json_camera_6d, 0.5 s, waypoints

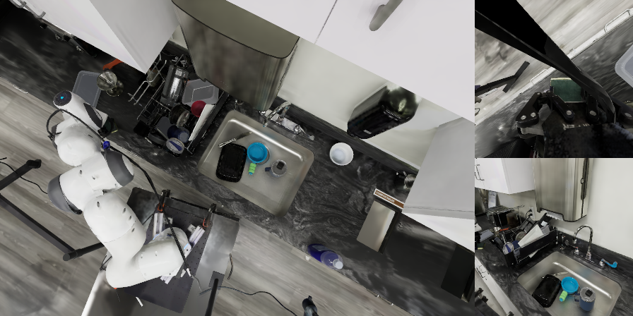R -687 -158 1206, -7 20 98, -42 -89 16, 66. Camera 1346, 0 -16 -99
{"arm": {"position": [-0.687, -0.158, 1.206], "rotation": [-0.904, 0.399, -0.151, -0.420, -0.894, 0.156], "gripper": 0.066}}

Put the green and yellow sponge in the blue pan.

{"arm": {"position": [-0.673, -0.156, 1.168], "rotation": [-0.893, 0.399, -0.207, -0.432, -0.889, 0.149], "gripper": 0.026}}
